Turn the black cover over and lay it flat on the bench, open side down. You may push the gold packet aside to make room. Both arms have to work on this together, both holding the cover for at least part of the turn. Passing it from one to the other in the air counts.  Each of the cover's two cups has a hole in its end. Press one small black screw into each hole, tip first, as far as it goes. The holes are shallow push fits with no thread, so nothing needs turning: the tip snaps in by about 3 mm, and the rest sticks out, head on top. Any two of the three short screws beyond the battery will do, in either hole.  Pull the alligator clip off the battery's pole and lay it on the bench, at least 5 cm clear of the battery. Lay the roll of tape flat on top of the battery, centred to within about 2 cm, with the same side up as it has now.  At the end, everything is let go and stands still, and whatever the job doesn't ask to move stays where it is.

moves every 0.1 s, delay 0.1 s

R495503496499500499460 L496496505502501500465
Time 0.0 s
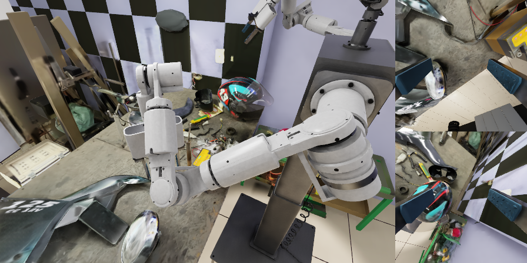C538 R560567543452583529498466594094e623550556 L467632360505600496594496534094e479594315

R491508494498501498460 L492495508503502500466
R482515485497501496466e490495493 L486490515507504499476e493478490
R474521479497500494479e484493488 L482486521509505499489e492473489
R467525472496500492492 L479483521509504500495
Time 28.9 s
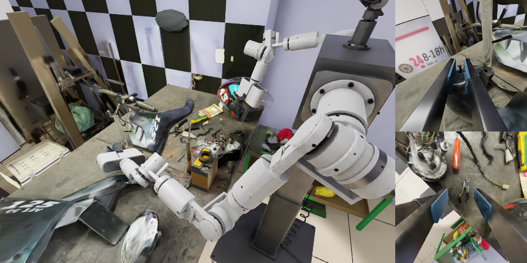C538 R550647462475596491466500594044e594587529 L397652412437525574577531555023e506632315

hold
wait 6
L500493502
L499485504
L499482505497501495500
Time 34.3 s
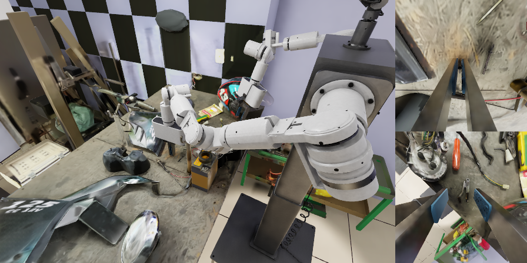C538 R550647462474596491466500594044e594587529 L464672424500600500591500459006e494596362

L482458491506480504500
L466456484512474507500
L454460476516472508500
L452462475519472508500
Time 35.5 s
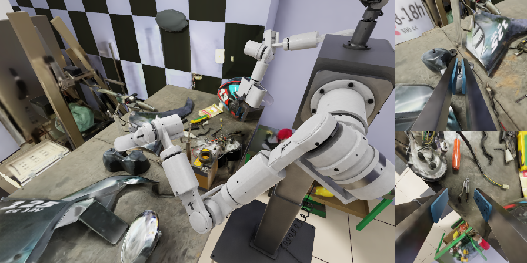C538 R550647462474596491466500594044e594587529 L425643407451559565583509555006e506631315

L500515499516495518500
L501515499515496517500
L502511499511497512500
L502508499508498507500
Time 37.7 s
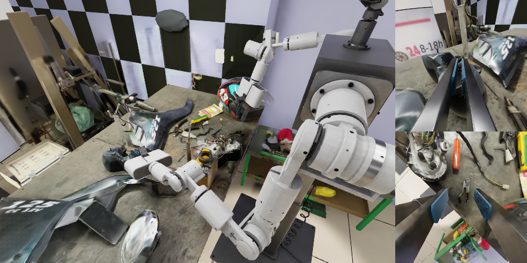C538 R550647462474596491466500594044e594587529 L425652406436527572576515563006e531646309

hold
hold
hold
L500503500
L499507499
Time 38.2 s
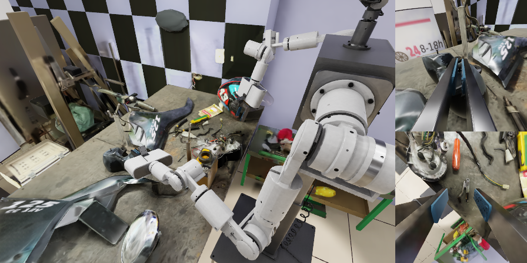C538 R550647462474596491466500594044e594587529 L425652406436527572576515563006e531646309

L500505499500500500518
L500502500500500500518
L500500501500500500511
hold
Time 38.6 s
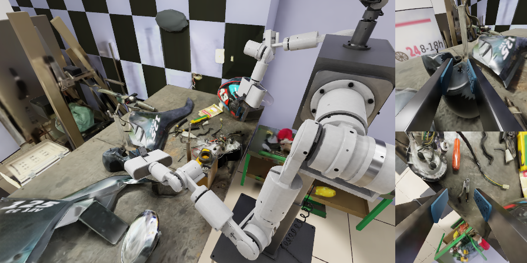C538 R550647462474596491466500594044e594587529 L424653406436526572576515563023e531646309

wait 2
L501492500
L502484501
L502474498501499494536
L502468493501497488536
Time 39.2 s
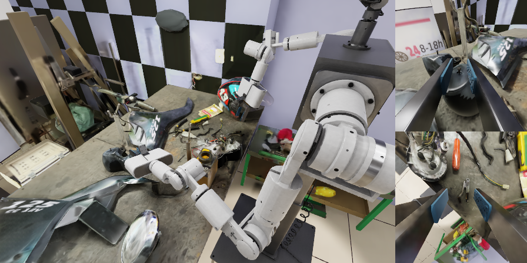C538 R550647462474596491466500594044e594587529 L426649406437530571577512563034e530646310

L501471492501497489526
L501480491501498490512
L500491495500500494500e487494496
L499497499e494497496
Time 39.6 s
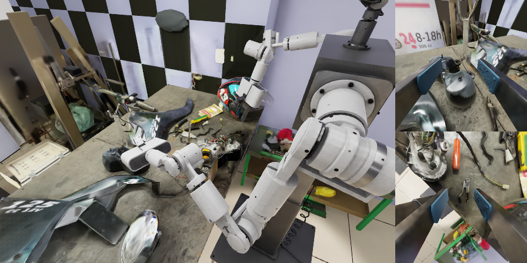C538 R550647462474596491466500594044e594587529 L426639403439537570576501565060e524644312

hold
hold
hold
hold
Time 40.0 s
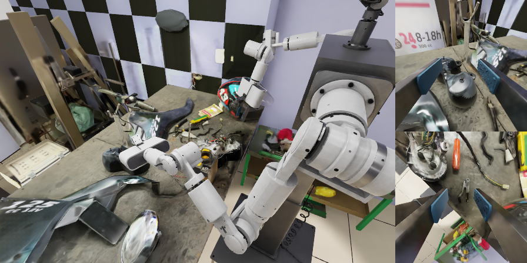C538 R550647462474596491466500594044e594587529 L426638403439537570576501565060e523643311

hold
hold
hold
hold
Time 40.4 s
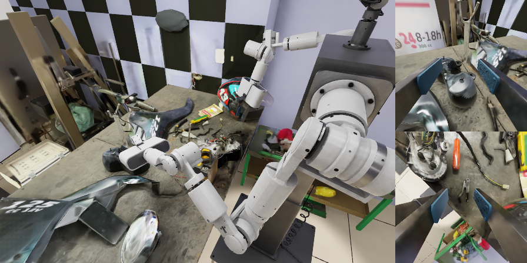C538 R550647462474596491466500594044e594587529 L426638403439537570576501565060e523643311

hold
hold
hold
hold
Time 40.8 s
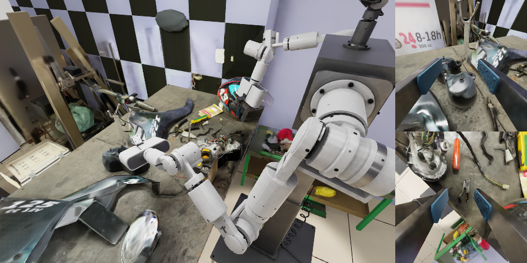C538 R550647462474596491466500594044e594587529 L426638403439537570576501565060e523643311

hold
hold
hold
hold
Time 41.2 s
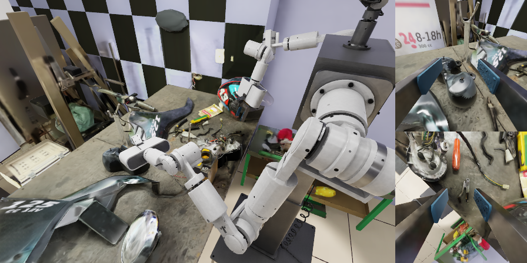C538 R550647462474596491466500594044e594587529 L426638403439537570576501565060e523643311

done
